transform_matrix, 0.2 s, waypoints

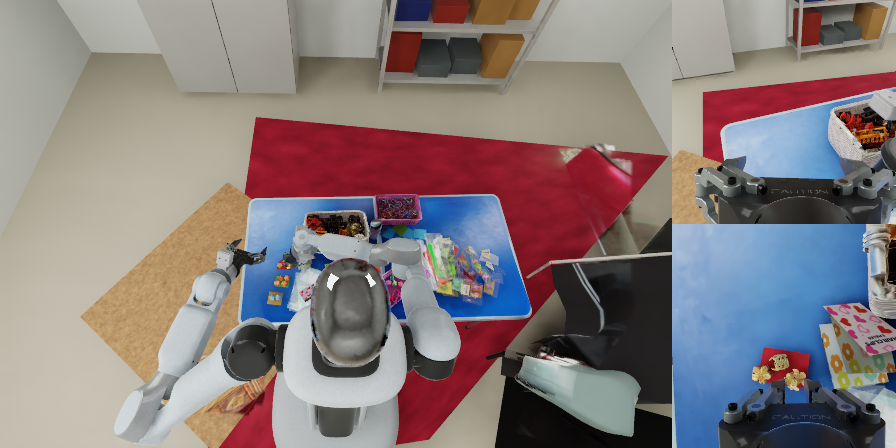R 410 210 20, 3 30 -95, 0 -95 -30, 21. L 417 316 242, 77 -24 -59, -30 -95 -1, 101. Camera -117 35 1432, 46 -2 -89, 0 -100 2
right matrix: 1.000 0.003 0.030 0.410 -0.006 -0.955 0.298 0.210 0.029 -0.298 -0.954 0.020; gripper: 0.021
left matrix: 0.560 -0.300 0.772 0.417 -0.182 -0.954 -0.239 0.316 0.808 -0.007 -0.589 0.242; gripper: 0.101

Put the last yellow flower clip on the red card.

right matrix: 1.000 0.006 0.029 0.408 -0.003 -0.956 0.295 0.209 0.029 -0.295 -0.955 0.015; gripper: 0.007
